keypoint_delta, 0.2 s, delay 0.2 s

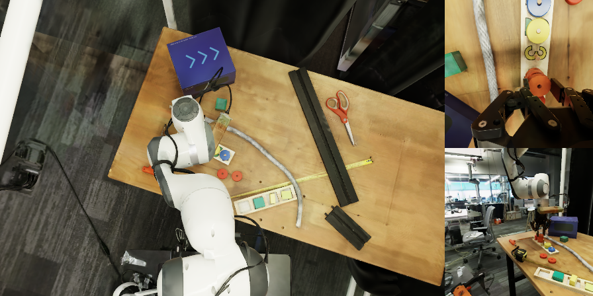R -95 1310 266, 0 100 -1, -46 -1 -89, 36. Camera 1374, 0 99 17, 100 0 0

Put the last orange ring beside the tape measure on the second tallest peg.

R500507498493501488507501516
